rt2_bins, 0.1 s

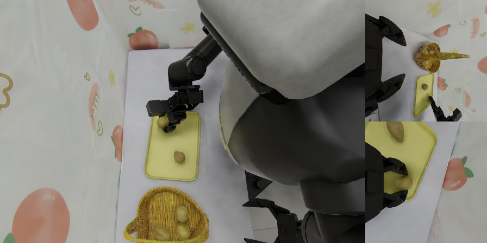R 269 -136 21, 45 0 -89, 20 -98 9, 52. L 27 263 115, 80 -12 -58, -14 -99 1, 92. Camera 207 134 808, -3 -32 -95, -99 10 0

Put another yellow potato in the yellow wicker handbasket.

0 129 141 134 129 126 136 164 128 128 128 128 128 128 0
